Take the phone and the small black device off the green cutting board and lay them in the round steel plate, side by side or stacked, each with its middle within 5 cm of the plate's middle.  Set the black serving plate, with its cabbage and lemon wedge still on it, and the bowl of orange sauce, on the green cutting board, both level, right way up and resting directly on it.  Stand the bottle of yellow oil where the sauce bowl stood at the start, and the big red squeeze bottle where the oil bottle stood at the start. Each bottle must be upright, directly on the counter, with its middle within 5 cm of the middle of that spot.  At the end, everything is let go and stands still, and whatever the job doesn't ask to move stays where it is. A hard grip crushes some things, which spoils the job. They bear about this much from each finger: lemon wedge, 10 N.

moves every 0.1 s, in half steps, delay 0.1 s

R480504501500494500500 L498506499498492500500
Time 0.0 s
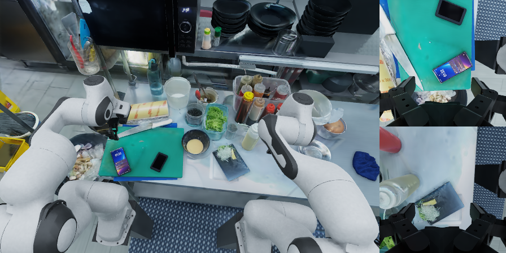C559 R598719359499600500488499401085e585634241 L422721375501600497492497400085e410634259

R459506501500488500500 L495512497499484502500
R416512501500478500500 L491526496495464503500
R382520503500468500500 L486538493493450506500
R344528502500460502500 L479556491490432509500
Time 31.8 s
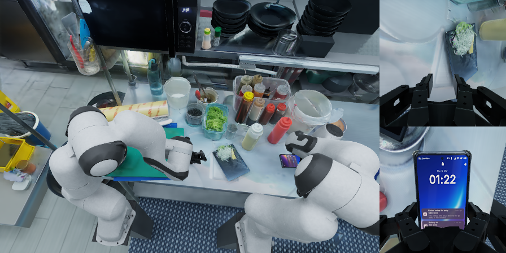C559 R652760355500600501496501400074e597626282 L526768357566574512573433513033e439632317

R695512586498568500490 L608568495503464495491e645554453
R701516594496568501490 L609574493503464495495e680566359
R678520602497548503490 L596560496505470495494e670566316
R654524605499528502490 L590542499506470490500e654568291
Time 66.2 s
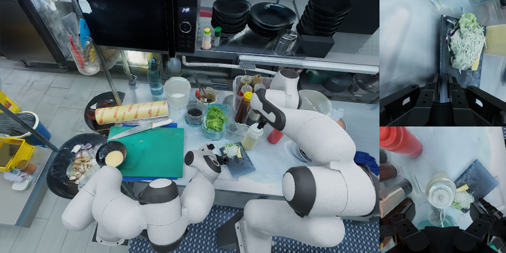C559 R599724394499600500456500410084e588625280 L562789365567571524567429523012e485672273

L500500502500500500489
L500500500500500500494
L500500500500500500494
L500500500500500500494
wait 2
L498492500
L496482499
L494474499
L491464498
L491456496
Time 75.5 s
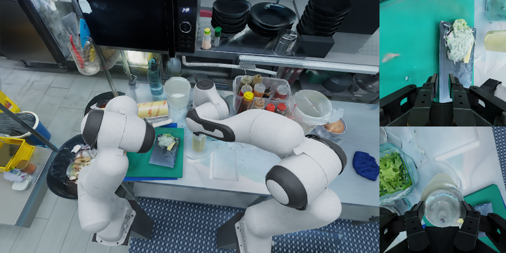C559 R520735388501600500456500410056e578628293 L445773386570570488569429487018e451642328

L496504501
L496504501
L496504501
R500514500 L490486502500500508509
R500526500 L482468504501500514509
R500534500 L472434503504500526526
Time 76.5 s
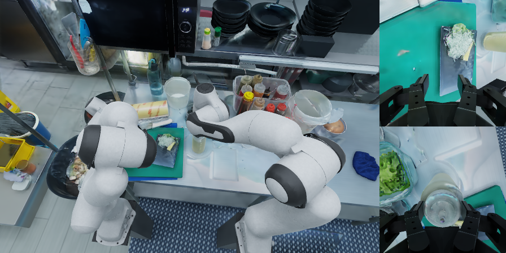C559 R520739387500600500457500410056e578628295 L439758388556582490581443485051e455638311

R495520503 L458404496507502548525
R495514503 L465428490505502538518
R497512503 L473448488503500530506
R497508503498502500529 L481470490500500518500
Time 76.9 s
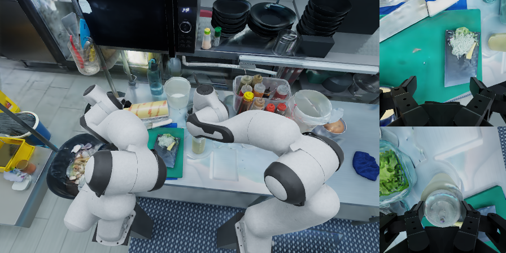C559 R520741387500600500457500410056e578628296 L434744389540592494590460482083e463641296

R497506503500502500529 L487486489496500511500
R497506503500502500529 L491494490495500505500
R499506502498500500520 L493498489
R501510498498500499508 L496498491
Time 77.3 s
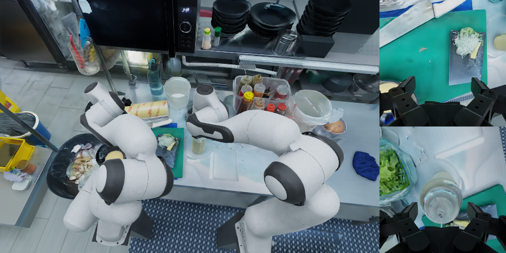C559 R519741388500600501457501410081e578628296 L433742389534594496592466482085e468645292

R501510498 L496498491
R501486498 L496498493
R501462496 L495498497
R508428498 L496496499
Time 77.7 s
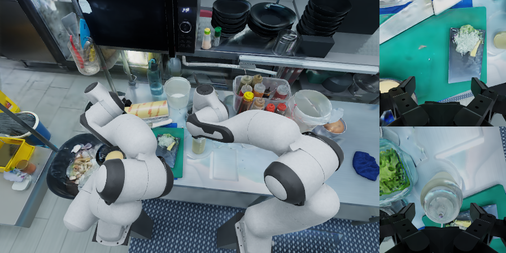C559 R519741388500600501457501410085e578628295 L433742388534594494592465483085e468645292

R514400499 L496498501
R561408504 L499498502
R607426508
R653456511497498505500
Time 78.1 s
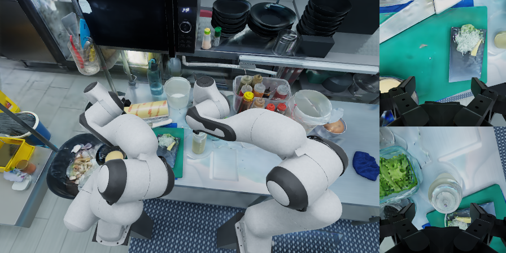C559 R522729390502600502456502410085e579627292 L432741388534594494592466483085e469646293

R682478513495498505500
R691492508496498507500
R690496504496498507500
R683494502497498507500
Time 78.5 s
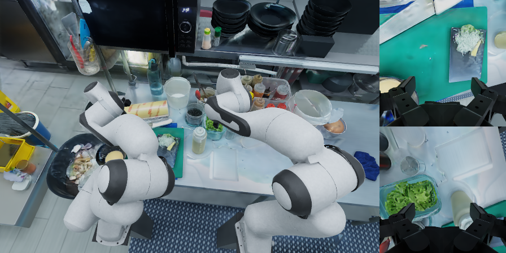C559 R548725395503600501455502410085e582626286 L432741388533594494593466483085e469646293

R679492501497498507500
R675492502497496507500
R676492504497496505500
R678494505499496504500
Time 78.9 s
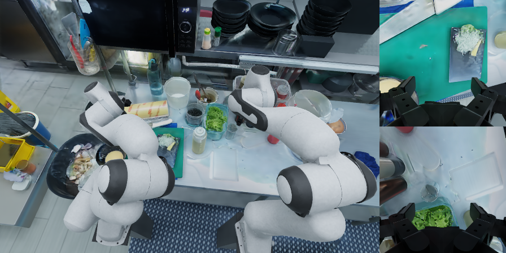C559 R577724399502600500455501411085e586626284 L432741388533594494593466483085e469646293

R679494509
R680494515499494502500
R682496523499494502500
R675502529499494502500
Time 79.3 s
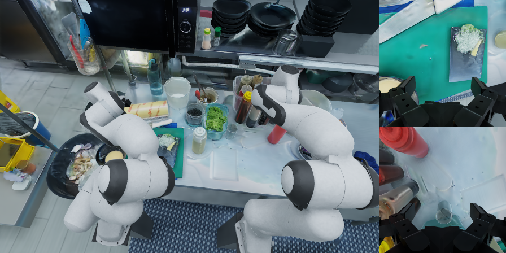C559 R604723400501600501454501411085e589626285 L432741388533594494593466483085e469646293

R672508533496494501500
R651518532496494501500
R634522530494494501500
R603522525495494503500
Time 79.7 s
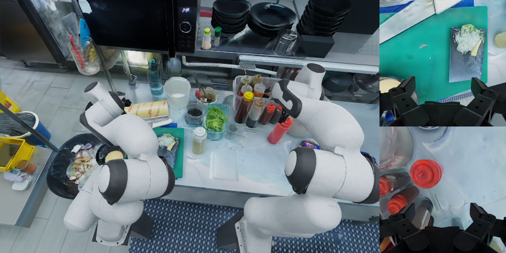C559 R629723403501600502454502411085e593627291 L432741388533594494593466483085e469646293

R577520521497494503500
R544512514497494503500
R523506509499494502500
R510502506499494502500
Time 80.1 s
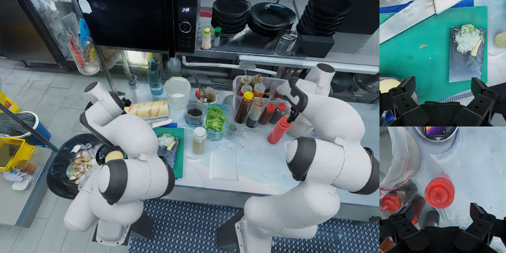C559 R640726405501600500454501411085e597628298 L432741388533594494593466483085e469646293

R505498503499494504500
R504498501499494504500
R504500501499494504500
R504502501
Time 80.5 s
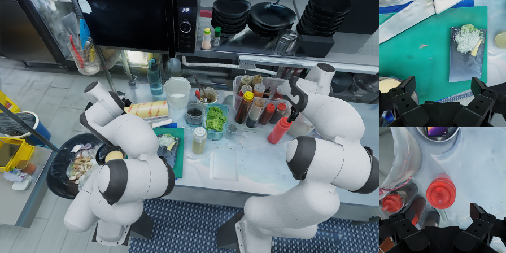C559 R641726406501600500455501411085e597629299 L432741388533594494593466483085e469646293

R504502501
hold
R497502503
R495500503
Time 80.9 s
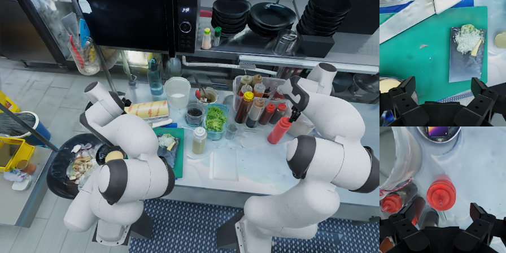C559 R642726406500600500457500410085e597629299 L432741388533594494593466483085e469646293

R494500501
R496498501
hold
hold
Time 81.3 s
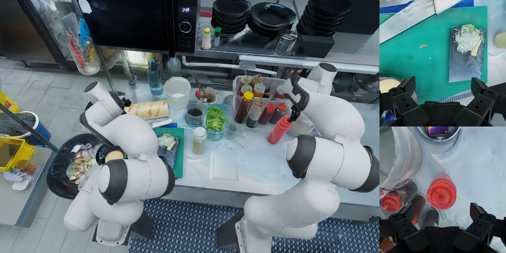C559 R641726406499600500457500410085e597629300 L432741388533594494593466483085e469646293

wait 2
R500518500
R502538501
R502562501
R503582503
R500584502
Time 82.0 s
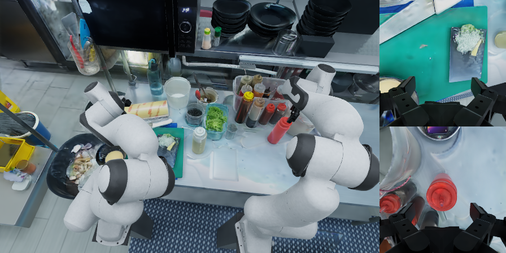C559 R641730406499600499456499410085e598630302 L432741388533594494593466483085e469646293

R500578498
R499562496
R499548496
R499530496
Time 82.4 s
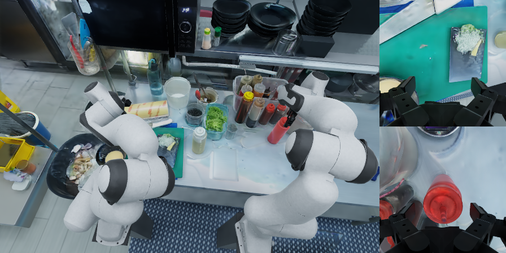C559 R642741407499600498456498410085e599631306 L432741388533594494593466483085e469646293

R497518497
R497508497
R497506497
R497506497503498497460
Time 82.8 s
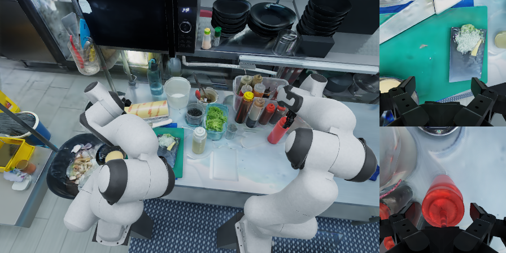C559 R642743407499600498456498410085e600632307 L432741388533594494593466483085e469646293

R497506497503500497460
R497504495504500499460
R499502494502500500460
R499502494502500500460
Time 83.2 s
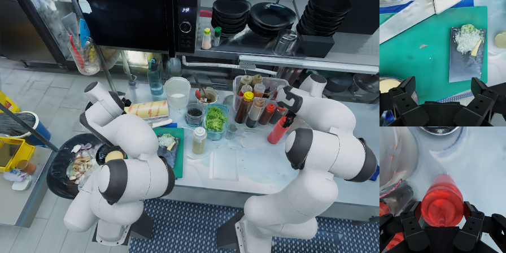C559 R642743407499600499456499410064e599632307 L432741388533594494593466483085e469646293

R499502496502500500460
R493484496500500500460
R488468495
R480446494
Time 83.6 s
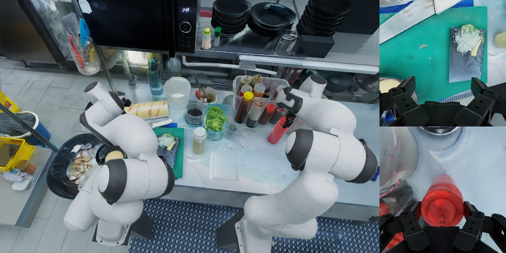C559 R641743406500600500456500410064e599631306 L432741388533594494592466483085e469646293

R474424494
R455414490
R440410488
R411422480
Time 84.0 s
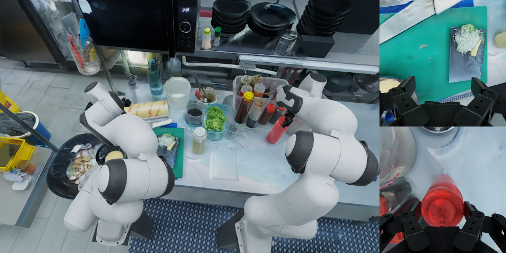C559 R638739406499600500458499409064e598630303 L432741388533594494592466483085e469646293

R387438473
R367456466
R357466462
R361474461
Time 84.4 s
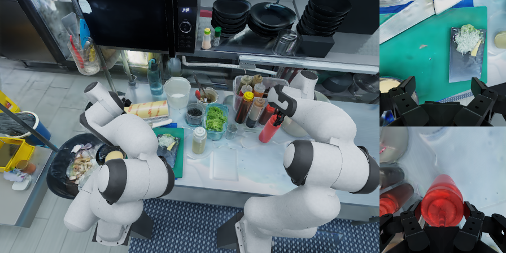C559 R622734403498600500458499409064e594628296 L432741388534594494592466483085e469646293

R370478465501504496490
R393482472503504495490
R413484479503504495490
R446492488503506497490
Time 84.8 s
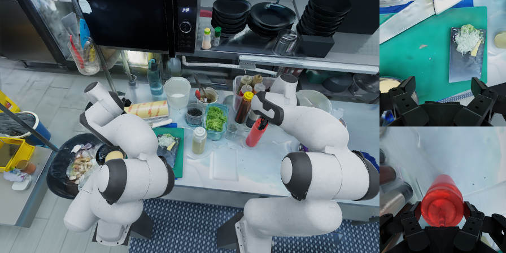C559 R602736397498600498459498409064e590626290 L432741388534594494592466483085e469646293

R470498497503506497490
R491490504503506497490
R497482507503506497490
R498474511503506497490
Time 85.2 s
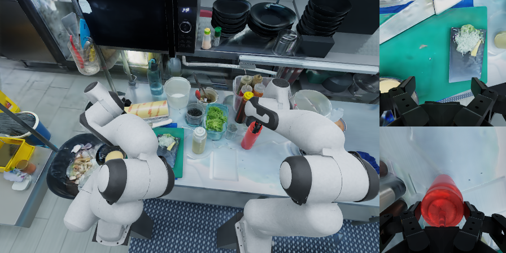C559 R596739395499600498458498409064e589626288 L432741388534594494592466483085e469646293

R499470515503504497490
R499470515503504497490
R499470513503504497490
R499470513
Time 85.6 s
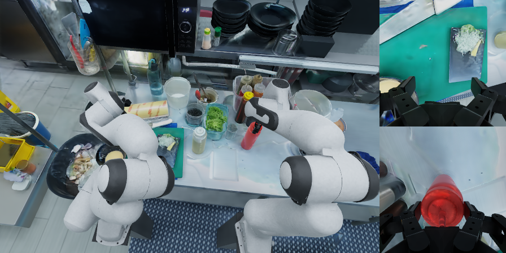C559 R596739395499600499458498409064e589626288 L432741388534594494592466483085e469646293

R498474511
R501482506
R504492501
R505500497
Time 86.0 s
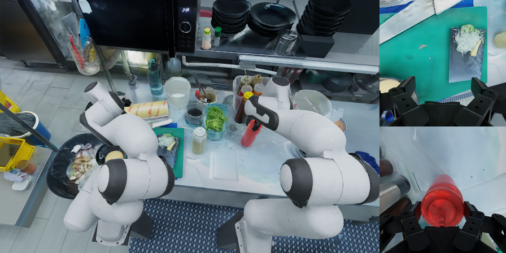C559 R595736397500600501457501410064e588626287 L432741388534594494592466483085e469646293

R505506497
R502506500
R500506500
R499504502
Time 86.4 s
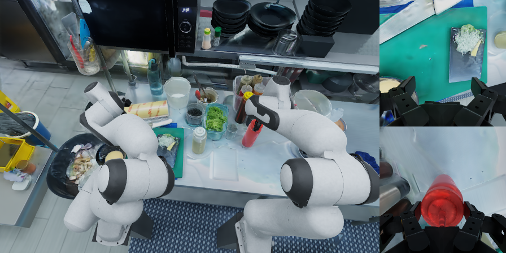C559 R596735396500600500457500410064e589626286 L432741388534594494592466483085e469646293

R499504502
R499504502
R499504502
R500504502
R500504502
R500504502
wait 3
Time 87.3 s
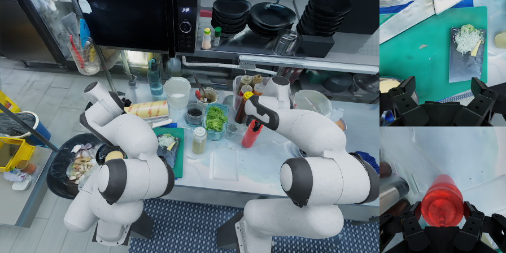C559 R596736396500600499457499410064e589626287 L432741388534594494592466483085e469646293

hold
R501498504
R501510504
R500524502
R500532502
R500538500
R499536496
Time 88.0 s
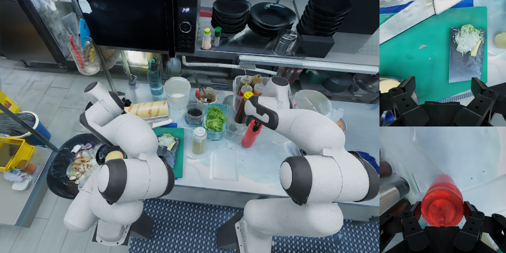C559 R596738397500600500457500410064e589626288 L432741388534594494592466483085e469646293

R501530494
R500524492
R500520490
R500514490
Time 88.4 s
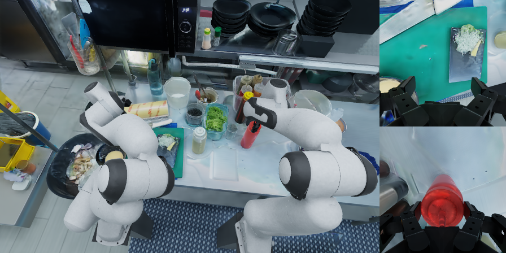C559 R596742398500600499457499410064e589627291 L432741388534594494592466483085e469646293

R500510490
R500508490502500500521
R500506490502500500521
R500504490502500500521
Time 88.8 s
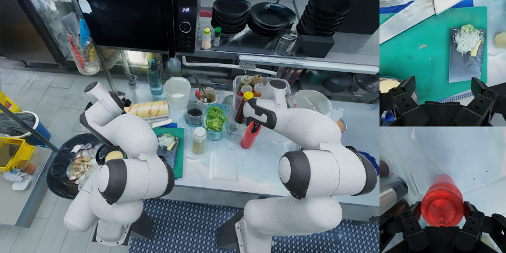C559 R596743398500600500457500410068e589627292 L432741388534594494592466483085e469646293

R500502490500500500513
R499504486
R499506486
R499486488
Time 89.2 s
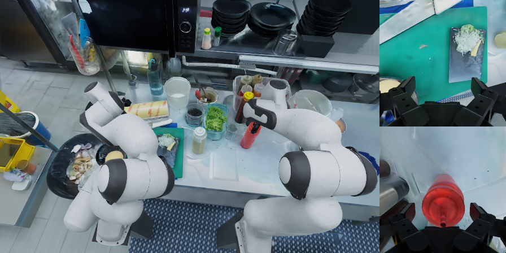C559 R596743398500600500457500410085e589627291 L432741388534594494592466483085e469646293

R500462492
R499426494
R499398494
R496384476
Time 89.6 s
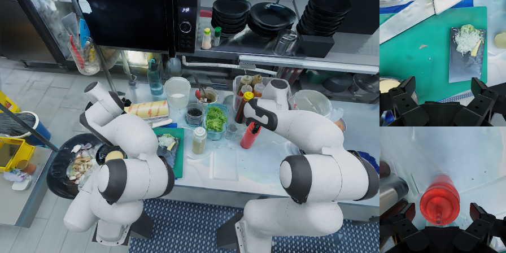C559 R596739396500600500457501410085e589626287 L432741388534594494592466483085e469646293

R494380458
R491400436
R490416422
R490442430
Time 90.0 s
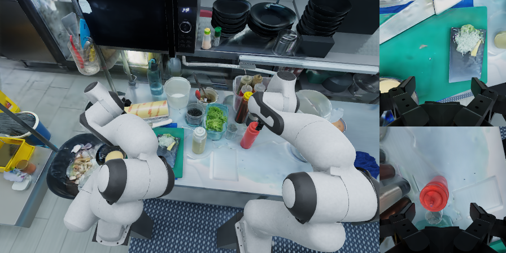C559 R596724392501600500457501410085e587625277 L432741388534594494592466483085e469646293

R490464439
R491484461
R491496480
R492502492
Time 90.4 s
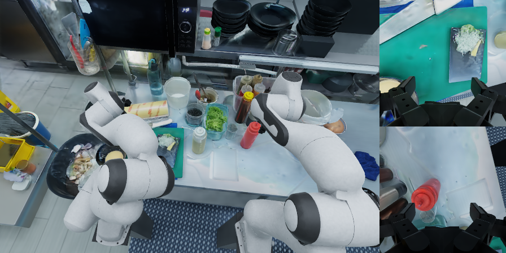C559 R596716382502600501456502410085e586626265 L432741388534594494592466483085e469646293

R491502498
R492500500
R492500500
R492500502
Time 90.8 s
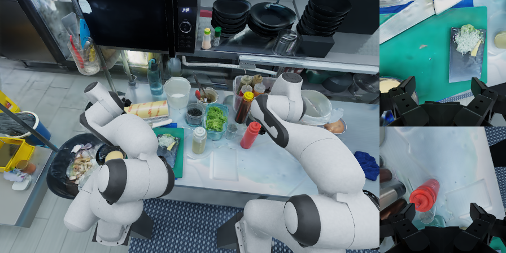C559 R596716381502600501456502410085e586627264 L432741388534594494592466483085e469646293

R492500502
R493498504
R493498506
R495498505
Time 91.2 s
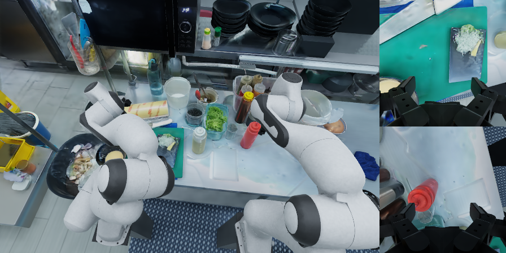C559 R595716381501600500456500410085e586627264 L432741388534594494592466483085e469646293

R499498506
R501498506
R501500506
R501502504
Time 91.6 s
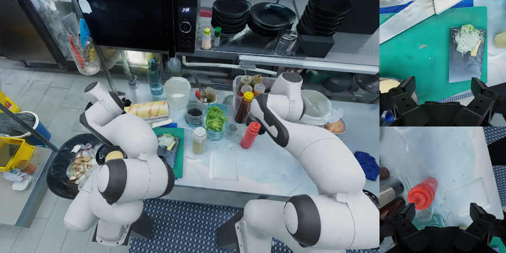C559 R594716381500600500457500410085e586627264 L432741388534594494592466483085e469646293

R503502503
hold
hold
hold
